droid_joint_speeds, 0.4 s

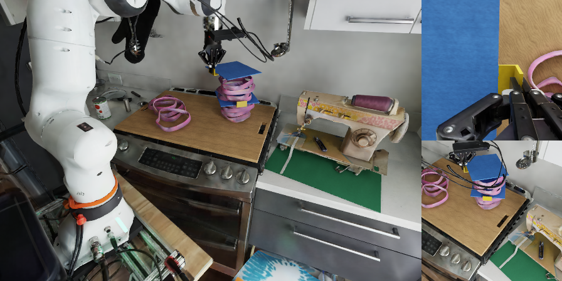R joints 9 18 3 -89 2 109 -64, 643 147 329, -1 4 -100, -96 28 2, 5. Camera -78 -518 646, 59 56 -59, 68 -73 -2

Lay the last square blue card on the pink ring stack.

[0.00, 0.09, 0.02, 0.10, -0.01, -0.01, 0.03, 1.00]
